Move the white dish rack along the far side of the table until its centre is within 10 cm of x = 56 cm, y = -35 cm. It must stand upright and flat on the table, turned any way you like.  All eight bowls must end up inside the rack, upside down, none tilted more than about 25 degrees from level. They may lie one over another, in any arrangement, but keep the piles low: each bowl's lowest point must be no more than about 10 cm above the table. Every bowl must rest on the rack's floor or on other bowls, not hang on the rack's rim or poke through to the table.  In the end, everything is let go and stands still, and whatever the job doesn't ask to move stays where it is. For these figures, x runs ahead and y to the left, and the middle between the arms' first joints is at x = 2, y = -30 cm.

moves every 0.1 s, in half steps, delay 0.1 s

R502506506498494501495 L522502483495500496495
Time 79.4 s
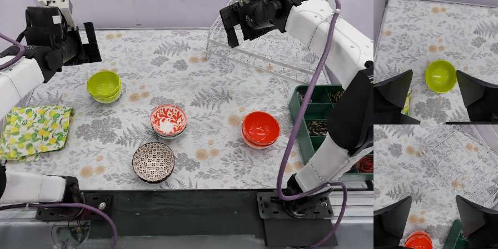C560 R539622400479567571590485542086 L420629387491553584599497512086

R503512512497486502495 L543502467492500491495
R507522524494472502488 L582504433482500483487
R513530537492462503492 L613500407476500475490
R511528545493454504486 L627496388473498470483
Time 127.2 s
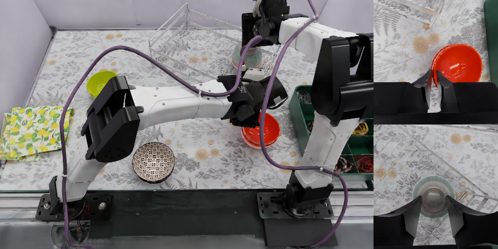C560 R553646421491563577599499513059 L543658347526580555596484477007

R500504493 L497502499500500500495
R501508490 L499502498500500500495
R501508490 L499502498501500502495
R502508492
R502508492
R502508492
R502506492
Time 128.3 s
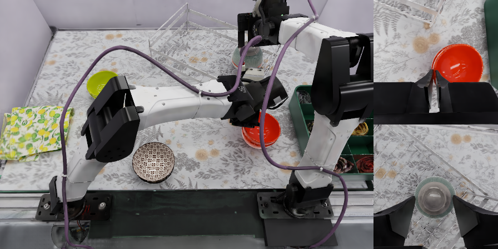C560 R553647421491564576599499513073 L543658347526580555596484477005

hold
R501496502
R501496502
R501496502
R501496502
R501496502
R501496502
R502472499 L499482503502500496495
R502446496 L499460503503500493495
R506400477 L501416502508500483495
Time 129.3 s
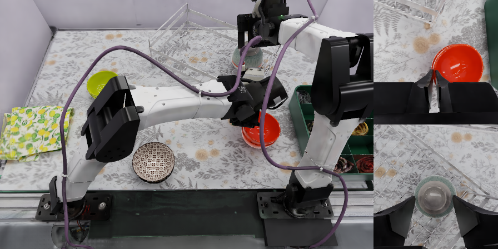C560 R553647420491565575599499513073 L542658348526579555596485477005

R507348464507500503500 L504370502511500473495
R499322445509500518500 L499324503514500459495
R491322429510502532500 L497286507518498447495
R473374420503502551500 L476302511515496432495
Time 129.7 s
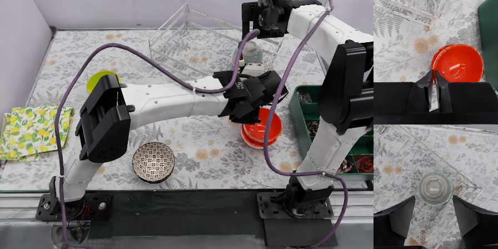C560 R553631414490564576599500513073 L541650347530577557595481477005

R460426419497504567500 L459336518510492421495
R453464423494504577500 L442386525501492412495
R450484422490504582500 L446406527499492405495
R444472434495504585500 L457406526499496395495
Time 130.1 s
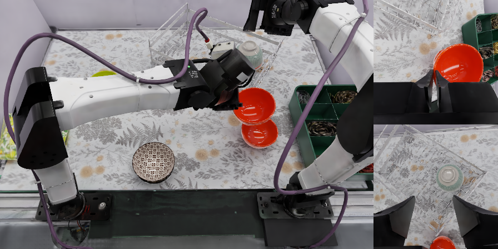C560 R549619401476559577596526510073 L528636350542567562590459483005

R442450442503504587500 L464394522503498390495
R440438444507504589500 L467378520507500385495
R440432444509504588500 L467368520509500383495
R443430444509504588500 L462364518510502382495
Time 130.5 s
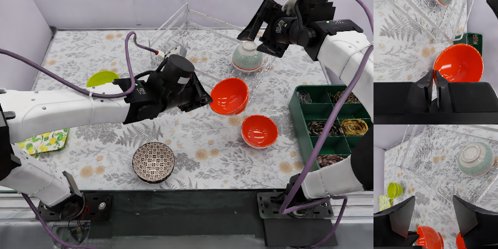C560 R542618389459550576580560503073 L513638354556552565571430495005

R444428446509504588500 L456364517511502384495
R444430446507504589500 L448364513514504385495
R443428444509502588500 L445362508517504385495
R444426441509502588500 L446360502520506393495
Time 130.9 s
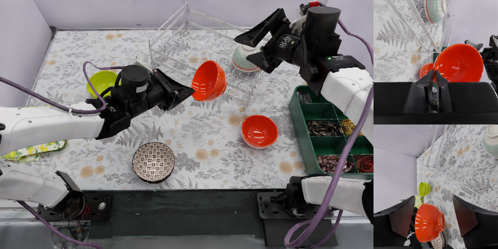C560 R536614379449532580552585499073 L500636359564529571536407506005

R443424437510500590500 L450358497522506401495
R434422441508498584500 L467366491525510418495
R427424445506494578500 L480384485524512436495
R424430466504490555500 L495402479525516454495
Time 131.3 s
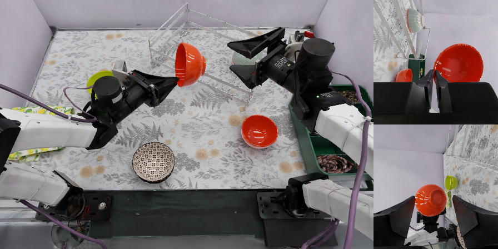C560 R526610367440512579517599499073 L491628363564505576499400507005

R430444485501488538500 L502416477524516467495
R451456502502492521500 L504428478522514478495
R463468510502494513500 L506440477520514484495
R482464512506498508500 L507448478518512488495
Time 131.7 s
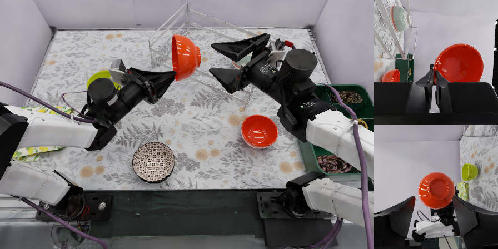C560 R515607362433504574501600496073 L490623363565495576488401504005

R491454511509500511500 L505450479518512488495
R493454512511500509500 L505454482517510489495
R495458511510500508500 L503462486513508491495
R495460511510500508500 L501472490510504493495
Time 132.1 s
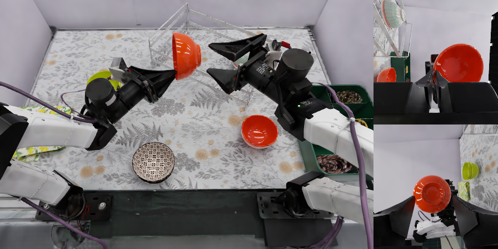C560 R514607363433504574500600495073 L491620362568490573485401500005

R494462509509500506500 L499482496505502497495
R496466508509500506500 L499488498
R496478505505500504500 L498494501
R499490503 L498496501
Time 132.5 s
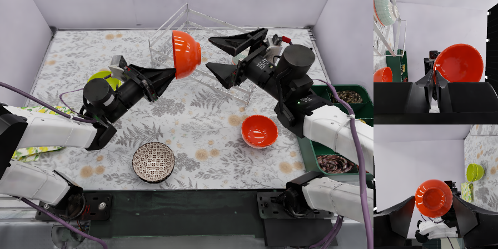C560 R513603364433499574498600499073 L491617360569486571482402497005

hold
L501504504
L501506504
L501506504
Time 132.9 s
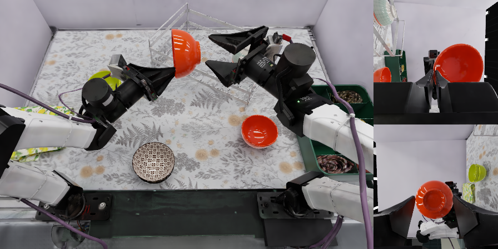C560 R513602364433498574497600499073 L491616360569485571482402497005

L501506504
L501506504
L499504503
hold
hold
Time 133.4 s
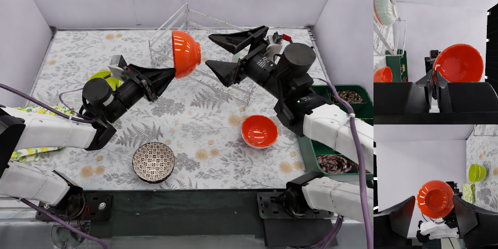C560 R513601364433498574497600500073 L491617360569486571483402498005

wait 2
R482506498497490499500
R463508496496482498500
R455508494496482498500
R456504488497486499500
R471500486501490502500
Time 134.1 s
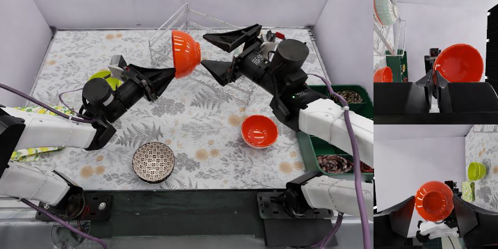C560 R509603365430501571498600497073 L491617360569486571483402498005

R486494490501494502500
R495496496501496502489
R495496496503498501489
R495496496503498501492
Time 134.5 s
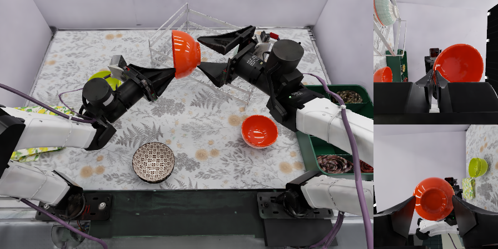C560 R507603363428501569498600497067 L491617360569486571483402498005

R495498496
R498498497
hold
R499498498501498502460
R499498498501498502460
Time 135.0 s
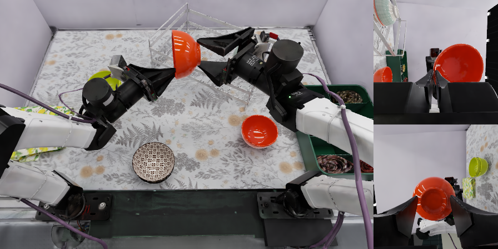C560 R507603363428501569498600497058 L491617360569486571482402498005

R499498498501498502460
R500498500501500502460
R500498500501500502460
hold
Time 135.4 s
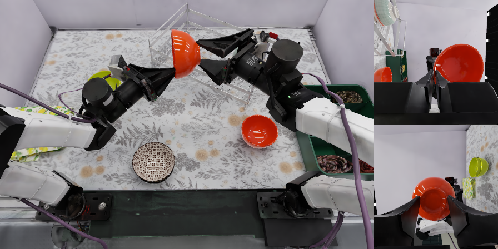C560 R506603363427500569498600497054 L491617360569486571482402498005

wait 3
L503498501503500501521
L503500501501500502521
L501500502501500502519
R502504499
R502506499
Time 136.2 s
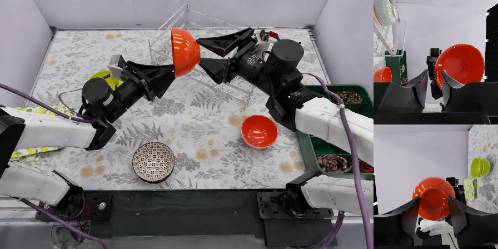C560 R506602363427499569497600499054 L491617361569486571482402498025

R502508499
R502508499
R514508500 L487506499500498500505
R528508503 L474510498500498500505
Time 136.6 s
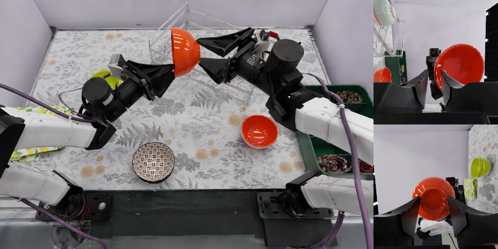C560 R506602363427499569497600499054 L491616361569485571482402497025

R542514527503500479490 L445516494500498507511
R552518552509502460490 L421522486499500513508
R547520574516502438490 L404526475501498533506
R534520586522498425490 L407530469499500552500
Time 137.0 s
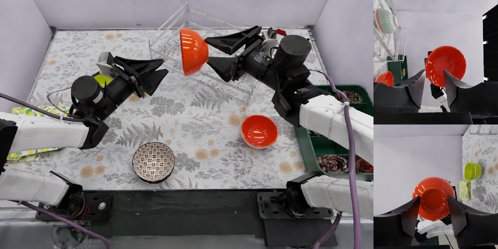C560 R513604369429504571505600499054 L482615363565484574484402493036

R526532586521496416490 L413544467494500569500
R528548585519496410490 L417564469486500579500
R535554585518498408490 L427574477480500578500
R541554586517500407490 L433580480477502573500
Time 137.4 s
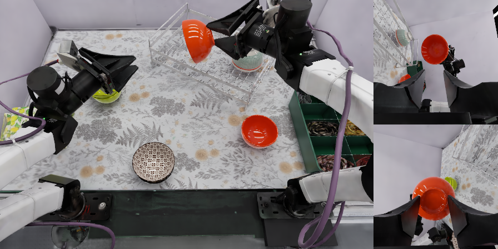C560 R515605383433520572538592510054 L464610361561495579511402484037

R549552590519504406490 L453582476473504557500
R554550591519506406490 L470576477476506543500
R557548592521506406490 L489560476481508525500
R557544592520504405490 L500542478486508514500
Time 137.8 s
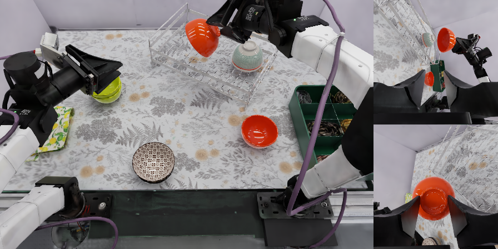C560 R519610398445537575570569518054 L455616360558516580537408491037

R556540590520504405490 L503524483490506507500
R557534592520504405490 L501514487492506503500
R546540594519504410490 L502506489496504501500
R540544599518504416490 L503504491
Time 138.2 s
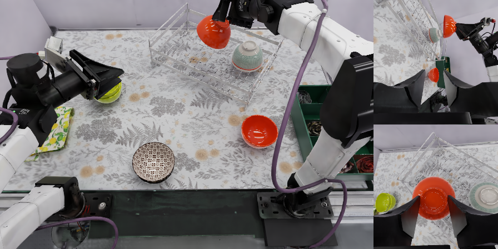C560 R525616413464547581592534521054 L455619359558521578541409494037

R525550591512504439490 L504504492
R514550582507502457490 L503504493
R510532558504502473490 L501502497
R505508543506500484490
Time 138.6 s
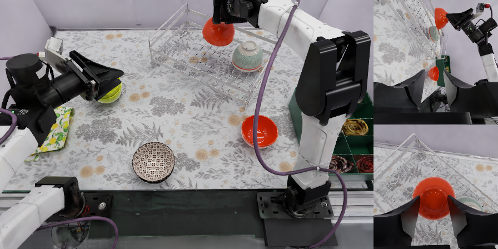C560 R526627427477552583597508522054 L455620358559522577541409494037

R506486523507500488490
R506474513507500493490
R507472510507500493490
R507478507506502494490
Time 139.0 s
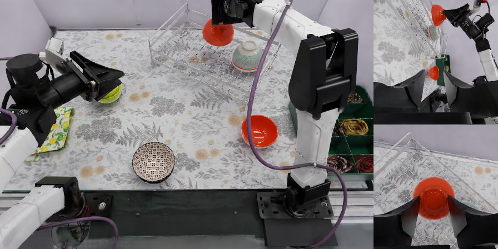C560 R526629430479552583597505522054 L456620357560522577541409495037

R507480507506502494490
R507480507506502494490
R506482506504500495490
R504490502
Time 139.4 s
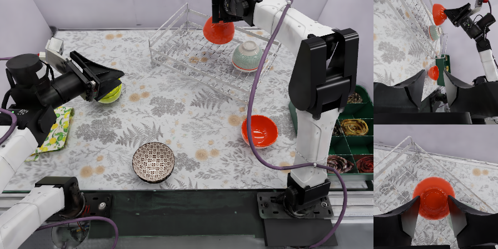C560 R527627431480551584598503522054 L456620357560522577541409495037

hold
R502510496
R502510496
R501508497
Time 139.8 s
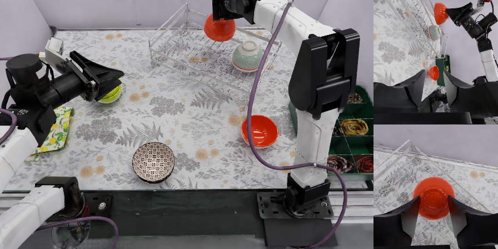C560 R527626432480550584598502522054 L455620357560522577541409495037

R499506498
R500504500
hold
hold
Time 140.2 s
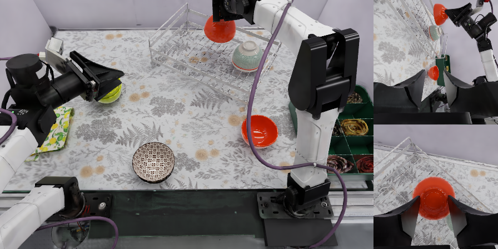C560 R527627431480551584598501522054 L455620357560522577541409495037

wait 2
R497518509493500497490
R493538519488500496490
R488572532478500493490
R487606535469500490490
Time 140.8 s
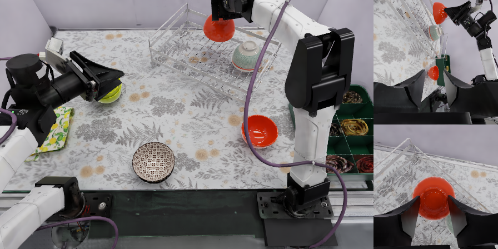C560 R526628434481552583598501522054 L455620357560522577541409495037

R491618526467500491490
R496618512470500491490
R501590494479500495490
R502554492489500498490
